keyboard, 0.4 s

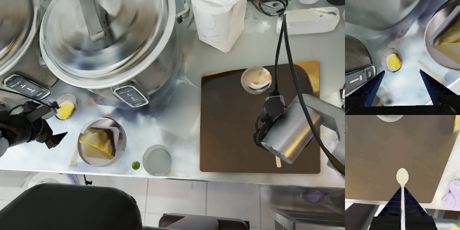R 119 791 136, 0 99 15, 100 0 5, 9. L -594 754 231, 11 90 41, 50 31 -81, 102. Camera 851, -22 93 28, 97 23 0

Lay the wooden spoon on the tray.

R> d45 f3 w5 e3 x9
